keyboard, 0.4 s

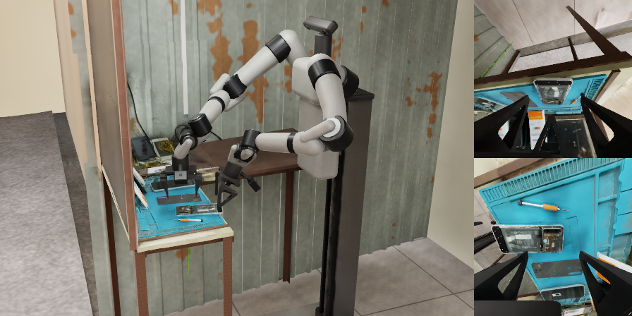R -183 750 1703, 1 100 -3, -100 1 -9, 89. L -59 767 1709, -42 91 -5, 12 0 -99, 89. Camera 816, 0 34 94, 100 0 0

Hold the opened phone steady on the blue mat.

R> x1 L> w1
